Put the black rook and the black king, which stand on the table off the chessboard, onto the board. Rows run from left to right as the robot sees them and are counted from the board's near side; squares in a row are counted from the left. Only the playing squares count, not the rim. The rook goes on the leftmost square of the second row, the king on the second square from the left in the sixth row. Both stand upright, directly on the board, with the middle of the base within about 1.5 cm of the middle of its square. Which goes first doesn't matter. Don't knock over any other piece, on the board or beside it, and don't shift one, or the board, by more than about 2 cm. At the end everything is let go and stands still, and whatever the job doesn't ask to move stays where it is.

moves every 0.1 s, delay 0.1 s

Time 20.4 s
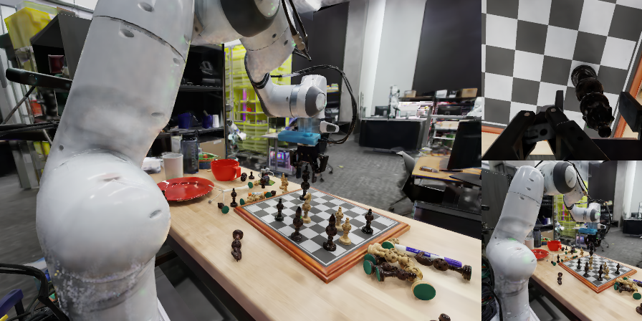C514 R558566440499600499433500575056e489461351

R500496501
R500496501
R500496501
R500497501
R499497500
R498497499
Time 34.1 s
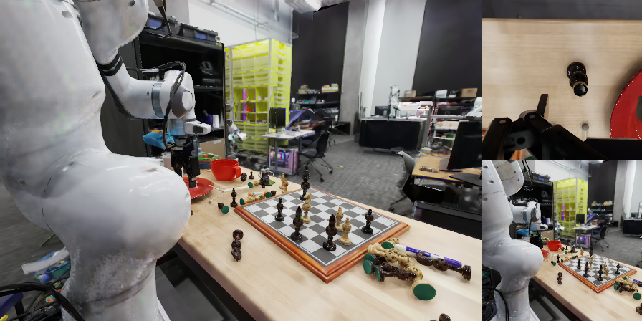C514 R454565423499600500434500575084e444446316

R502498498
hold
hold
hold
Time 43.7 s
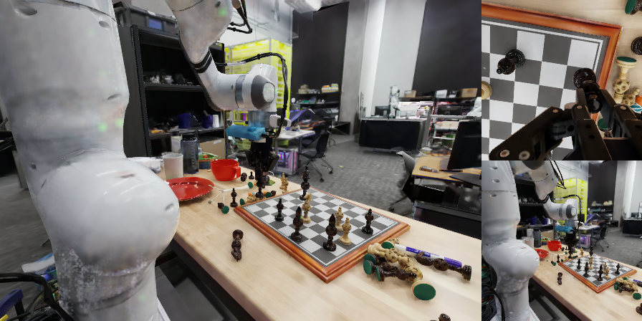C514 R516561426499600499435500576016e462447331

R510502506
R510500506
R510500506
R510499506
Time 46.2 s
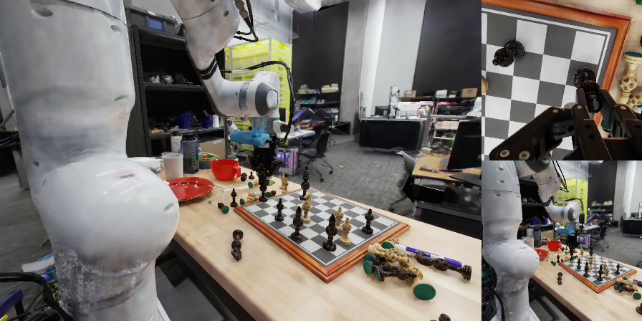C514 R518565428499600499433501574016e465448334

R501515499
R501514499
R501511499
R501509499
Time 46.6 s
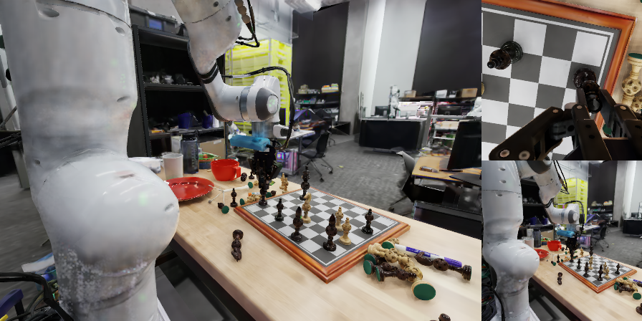C514 R519568428499600498433501574016e466449335

R501507499
R501506499
R500505499
R500503499
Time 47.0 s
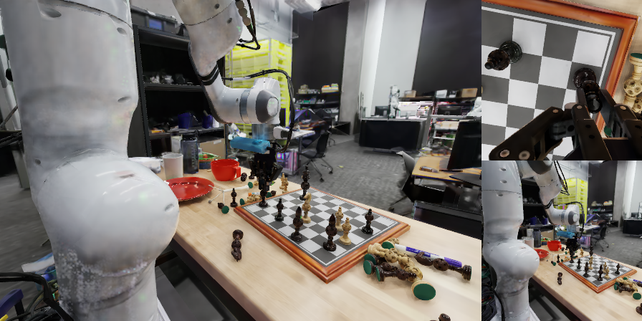C514 R519570428500600499433500574016e467449336

R500503499
R500503499
R499503499
R499503499
R499503499
R499503499
R499502499
R499502499
R499502499
R499502499500501500530
R499502499500501500530
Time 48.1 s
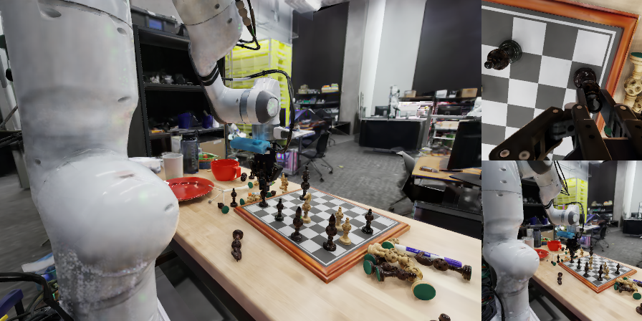C514 R519570428500600499433500574016e467449336

R499501499500501500530
R499500499500501500522
R500489501500501500509
R501479502
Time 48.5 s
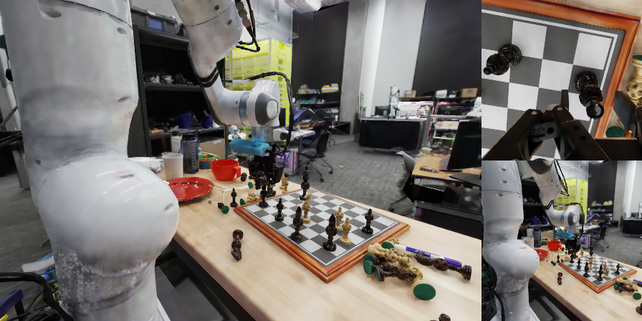C514 R519571427500600499434500575046e467449336

R501460502
R500442500
R499439498
R497443497
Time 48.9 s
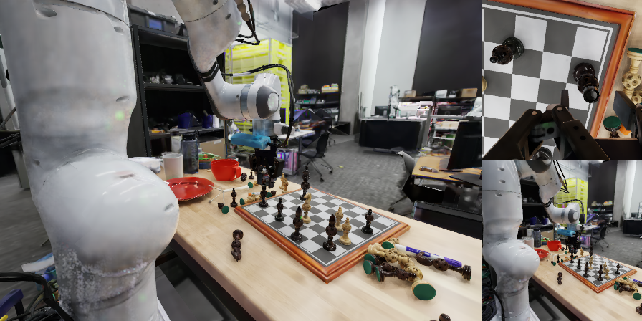C514 R520564428500600499434501575046e465448334

R495461496
R494476497
R494487497
R494491498
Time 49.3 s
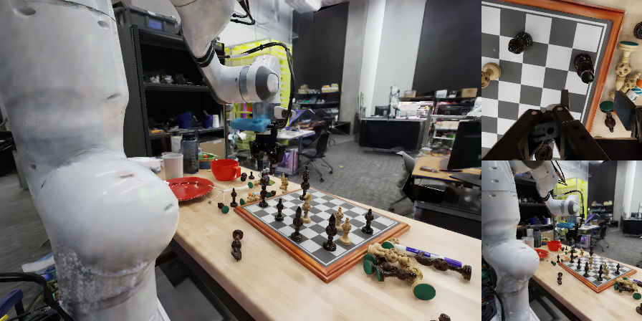C514 R520555428502600500434502575046e462447330

R494491498
R494491498
R495491499
R496491500
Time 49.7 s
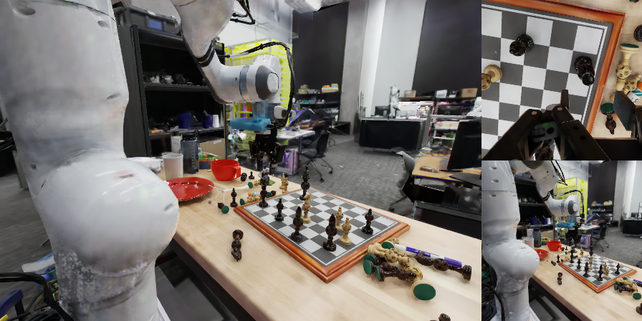C514 R520554427501600499434502575046e462447330

R497493500
R498496500
hold
hold
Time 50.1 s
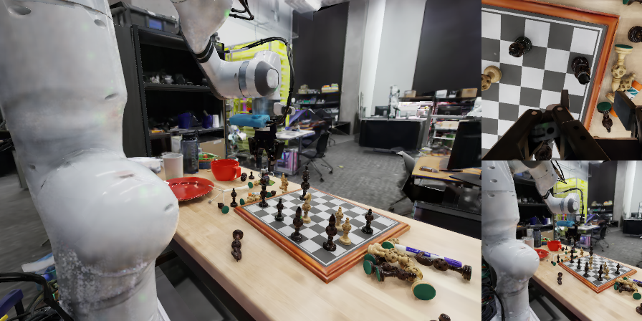C514 R519552428500600499434500576046e461447329

R500502500
R500502500
R500502500
R500502500
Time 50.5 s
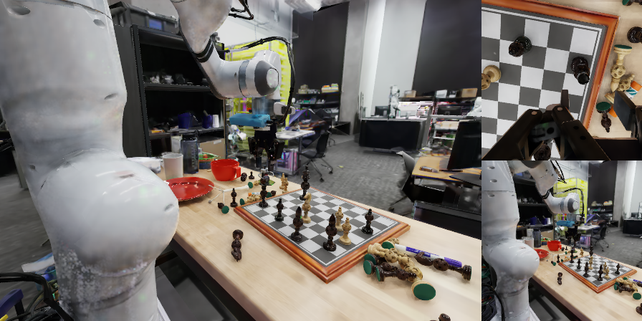C514 R519552428500600500434500575046e461447329

R500502500
R500502500
R500502500
R500502500
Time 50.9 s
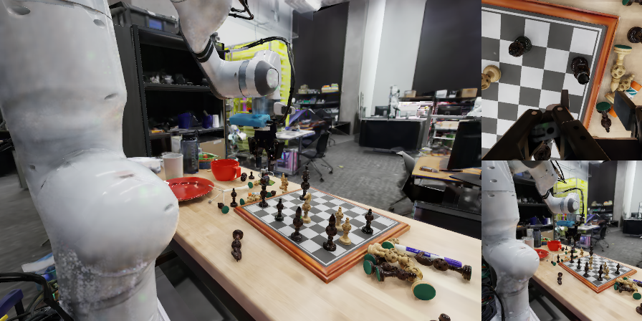C514 R519552428500600500434500575046e461447329

R500502500
hold
hold
hold
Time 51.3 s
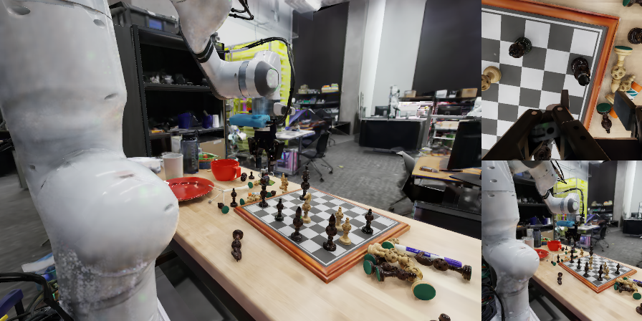C514 R519552427500600499434500575046e461447329

hold
hold
hold
hold
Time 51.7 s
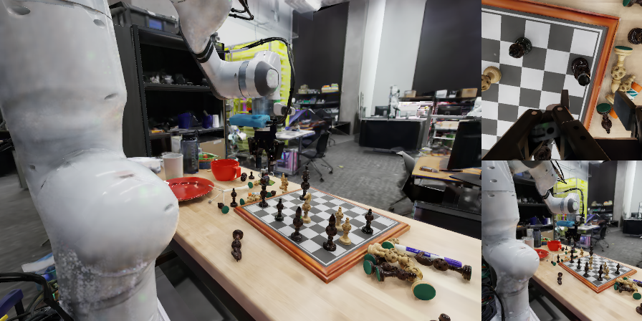C514 R519552427500600499434500575046e461447329

done
